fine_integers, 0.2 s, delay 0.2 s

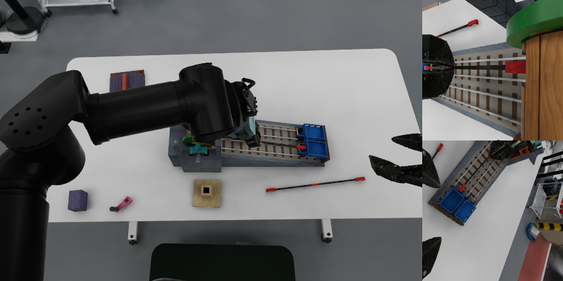R 396 -368 222, 60 43 -67, 58 -82 0, 71. L 458 -102 122, 0 -39 -92, 100 0 0, 3. Camera 146 -4 860, 39 4 -92, 2 -100 -4
39638,-36771,22240,-25408,-8104,-11266,7082,45772,-10170,12245,20020,20027,-3999,341

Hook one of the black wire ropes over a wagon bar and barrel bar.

39623,-36782,22252,-25408,-8093,-11253,7167,45864,-9731,11574,19990,20071,-3966,0
